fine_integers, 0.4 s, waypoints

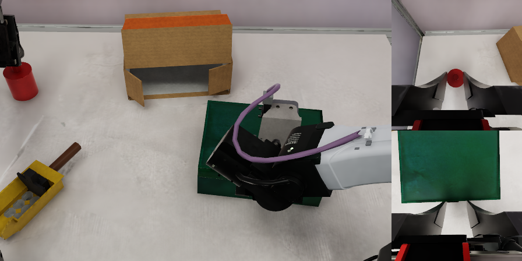R 205 -131 78, 77 -12 -63, -11 -99 5, 53. L 510 396 120, 92 -2 -40, -3 -100 0, 39. Camera -246 -5 699, 67 0 -74, 1 -100 1
20515,-13130,7809,27520,-1232,13010,5339,50974,39565,12037,26151,-375,17169,3943

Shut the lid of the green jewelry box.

21033,-12281,8671,27731,-1867,13694,5420,50978,39578,12068,26108,-351,17166,4034
